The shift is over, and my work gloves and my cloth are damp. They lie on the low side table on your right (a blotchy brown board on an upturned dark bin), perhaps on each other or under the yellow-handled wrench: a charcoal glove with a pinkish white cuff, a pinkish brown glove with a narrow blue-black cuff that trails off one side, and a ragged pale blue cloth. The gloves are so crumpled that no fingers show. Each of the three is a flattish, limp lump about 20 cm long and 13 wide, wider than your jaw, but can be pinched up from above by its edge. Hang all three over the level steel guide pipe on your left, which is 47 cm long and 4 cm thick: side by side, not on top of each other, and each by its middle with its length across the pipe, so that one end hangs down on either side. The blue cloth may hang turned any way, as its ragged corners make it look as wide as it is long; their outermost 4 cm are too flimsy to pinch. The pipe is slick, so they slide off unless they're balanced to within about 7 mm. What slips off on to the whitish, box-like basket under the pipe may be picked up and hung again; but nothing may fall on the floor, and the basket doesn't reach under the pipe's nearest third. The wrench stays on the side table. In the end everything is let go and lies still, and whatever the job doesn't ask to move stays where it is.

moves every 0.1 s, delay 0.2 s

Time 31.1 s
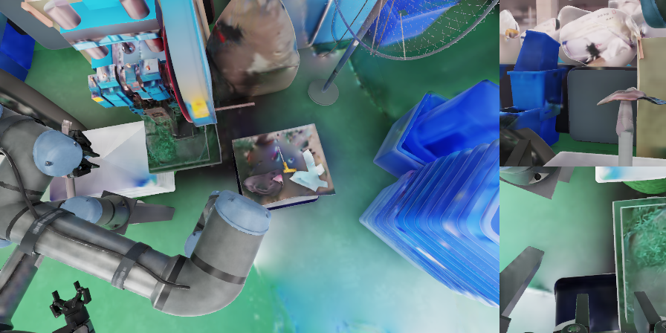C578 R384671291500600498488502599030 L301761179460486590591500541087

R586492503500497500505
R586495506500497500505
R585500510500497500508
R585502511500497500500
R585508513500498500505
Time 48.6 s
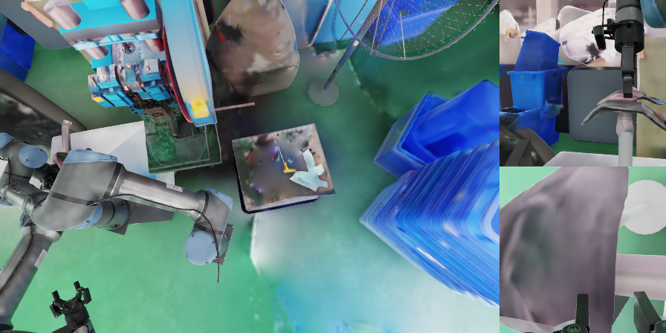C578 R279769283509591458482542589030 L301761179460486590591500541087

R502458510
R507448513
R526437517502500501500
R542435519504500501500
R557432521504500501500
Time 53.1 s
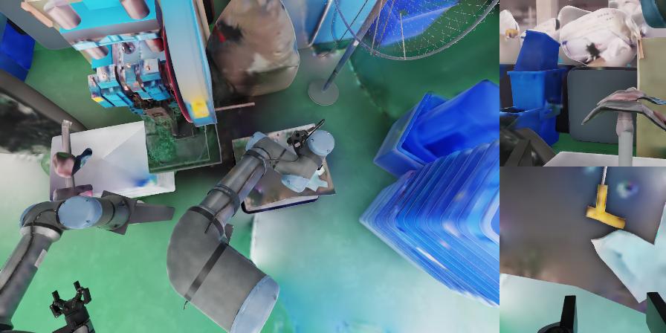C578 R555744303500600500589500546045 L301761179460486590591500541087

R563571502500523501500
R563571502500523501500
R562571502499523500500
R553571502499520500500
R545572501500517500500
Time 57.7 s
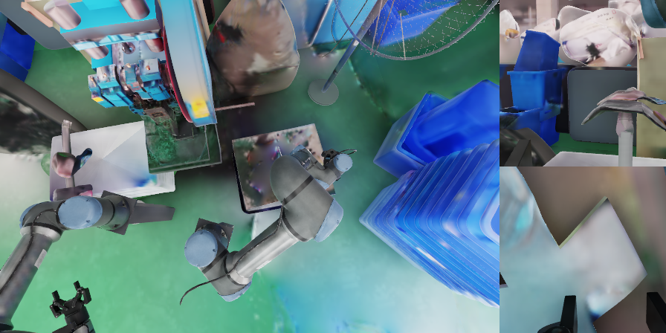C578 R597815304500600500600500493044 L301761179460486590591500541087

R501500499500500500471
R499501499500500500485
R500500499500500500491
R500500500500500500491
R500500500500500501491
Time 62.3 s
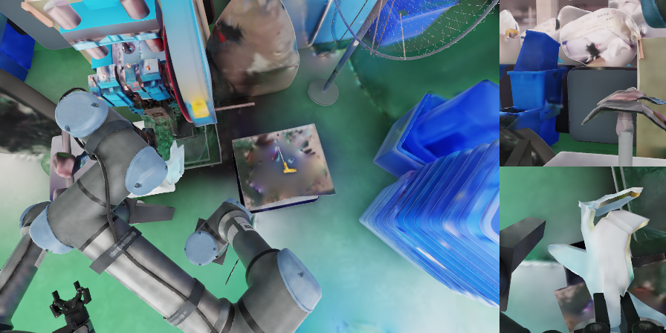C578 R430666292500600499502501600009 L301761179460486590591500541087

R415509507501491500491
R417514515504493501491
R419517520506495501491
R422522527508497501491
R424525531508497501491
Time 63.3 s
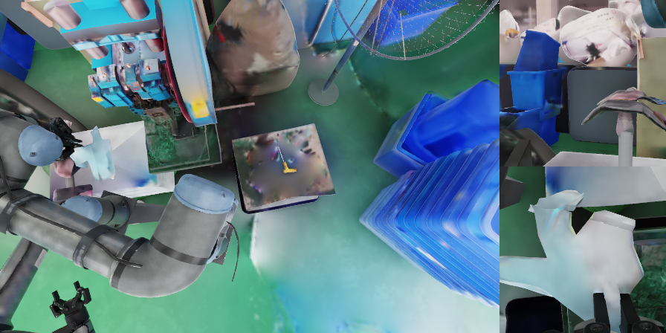C578 R354682310498599514484486598009 L301761179460486590591500541087

R431538534507497501491
R431540531505494502491
R431541529504492502491
R431544527504491501491
R431545525504491501491
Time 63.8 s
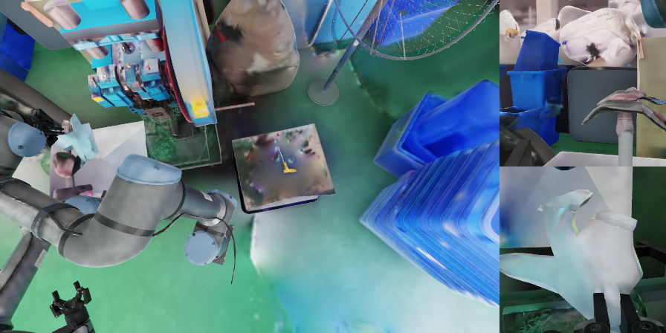C578 R326697325495597524480476595009 L301761179460486590591500541087

R431547522503491501491
R432547520503491501491
R437545518503492501491
R442541517503492501491
R452534514502493501491
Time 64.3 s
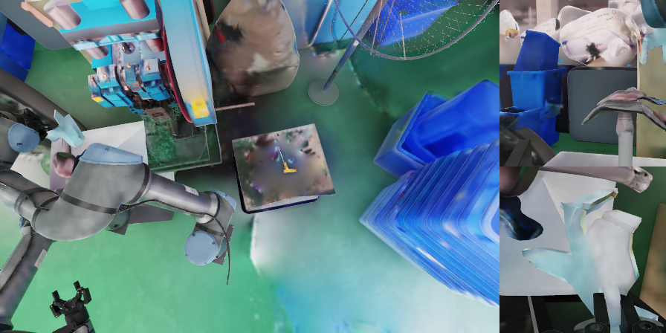C578 R295718337489596528467470590009 L301761179460486590591500541087

R459528511502494500491
R472520506502497500491
R480514504501498500491
R491507502
R495503500
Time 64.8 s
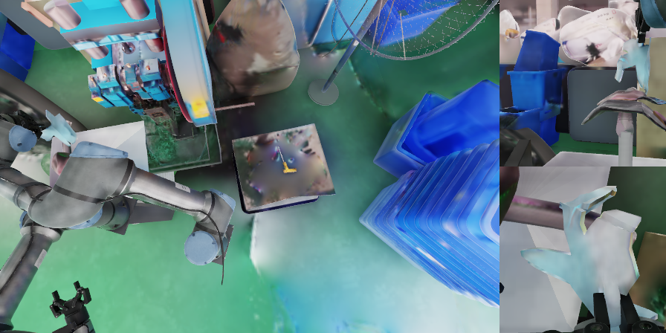C578 R274734343486594530459467585009 L301761179460486590591500541087

hold
hold
hold
hold
hold
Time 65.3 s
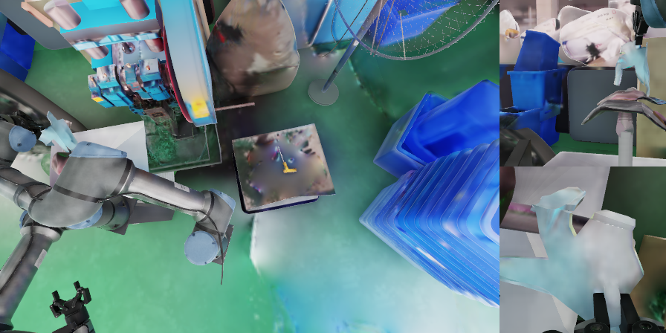C578 R272735344485594530458466585009 L301761179460486590591500541087

hold
hold
hold
hold
hold
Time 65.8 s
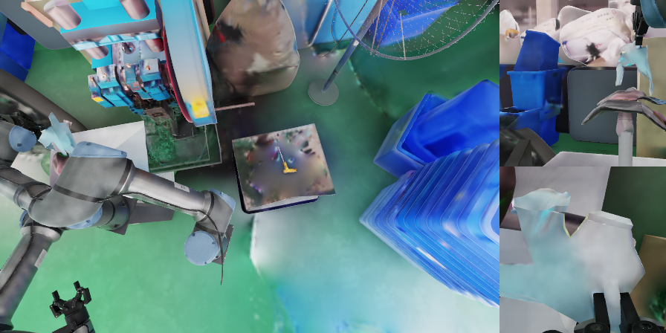C578 R272735344485594530458467585009 L301761179460486590591500541087

hold
R498507505
R497514509
R494522516
R494526521
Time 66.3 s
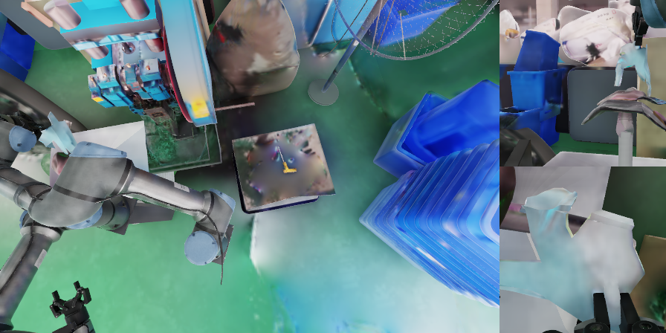C578 R272735344485594530458467585009 L301761179460486590591500541087

R491527524
R490526526
R488525526
R489526525
R491529522
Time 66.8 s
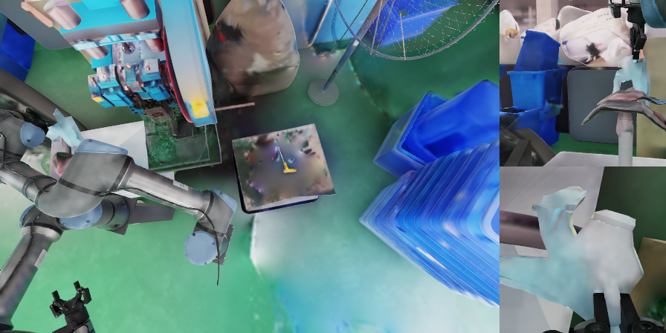C578 R267747353485594530458467585009 L301761179460486590591500541087

R492530520
R494531517
R495529514
R498525508
R499519504
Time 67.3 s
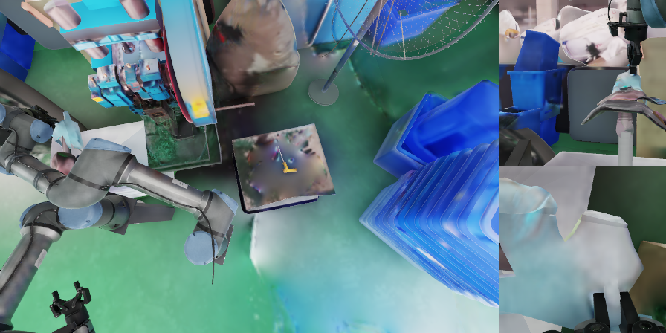C578 R263761362485594530458467585009 L301761179460486590591500541087

R501510501
R501505501
R502502501
hold
hold
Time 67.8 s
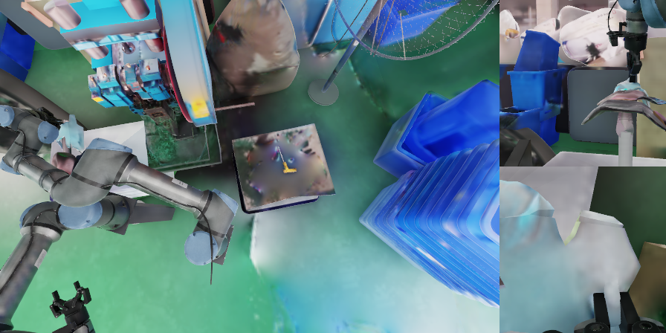C578 R263767363485594530458467585009 L301761179460486590591500541087

hold
hold
hold
hold
hold
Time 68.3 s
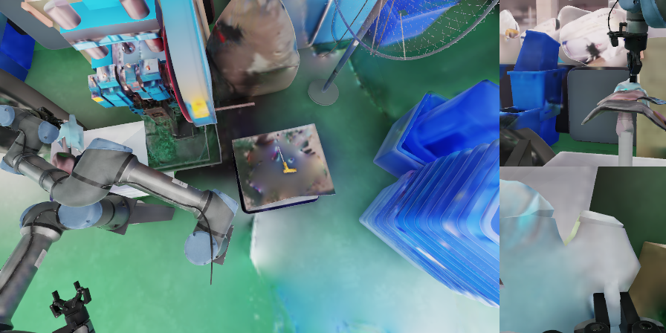C578 R263767363485594530458467585009 L301761179460486590591500541087

hold
hold
R499499500500500500521
R499498500500500500521
R500498500500500500521
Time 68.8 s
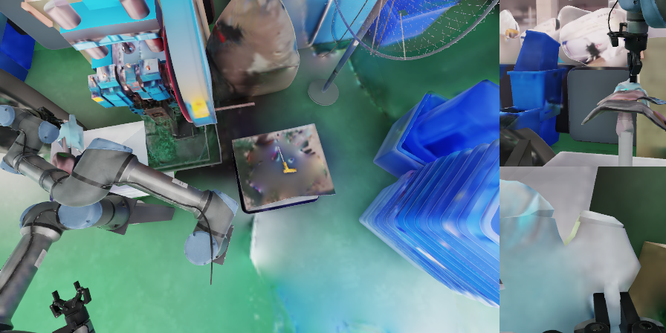C578 R263767363486594530458467585009 L301761179460486590591500541087

R500500500500500500511
R501493499
R501485498
R503470495
R504461493
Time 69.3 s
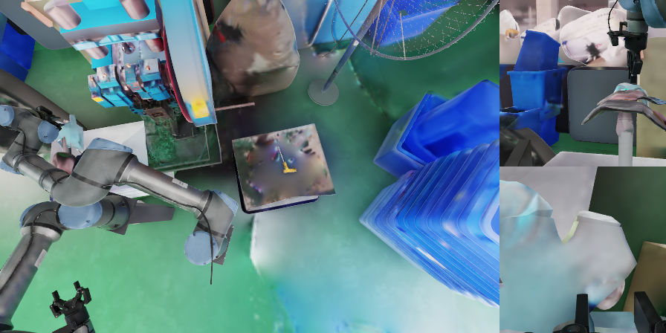C578 R263766363485594530458467585030 L301761179460486590591500541087

R510452489500500500518
R516450487500499500518
R523450485500499500538
R524452486500500500526
R522461487500500500534
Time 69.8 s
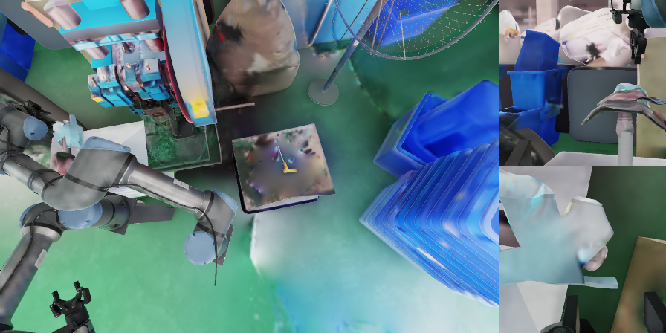C578 R267749360485594530458467585042 L301761179460486590591500541087

R518467489500500500524
R513478492500500500519
R509483494500500500508
R504492497500500500506
R502496498
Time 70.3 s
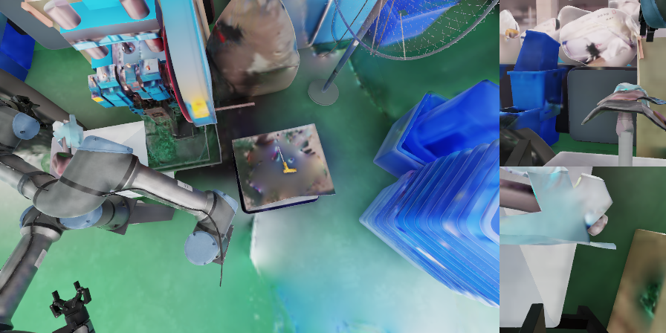C578 R276732356485594530458466584082 L301761179460486590591500541087

hold
hold
hold
hold
hold
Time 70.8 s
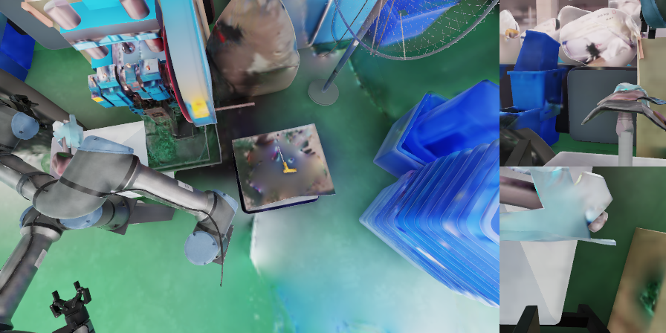C578 R277730355485594530458466584088 L301761179460486590591500541087

hold
hold
hold
hold
hold
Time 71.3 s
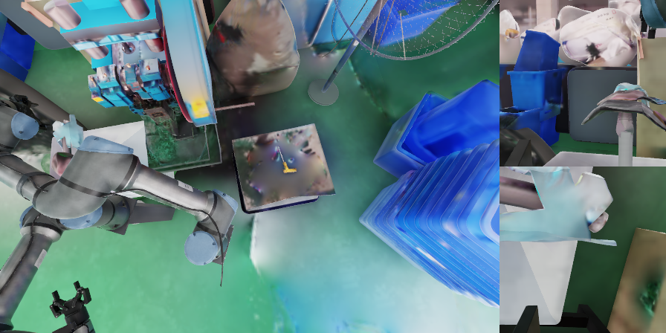C578 R277730355485594530458466584088 L301761179460486590591500541087

hold
hold
hold
hold
hold
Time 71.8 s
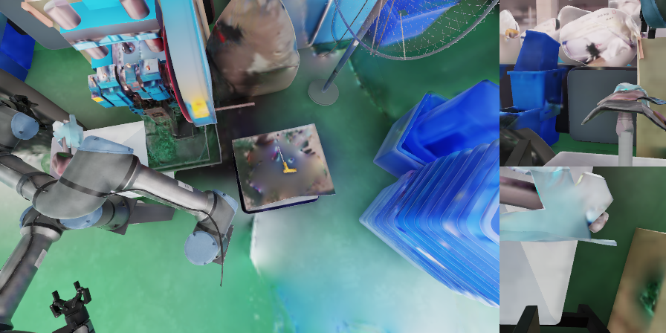C578 R277730355485594530458466584088 L301761179460486590591500541087

done
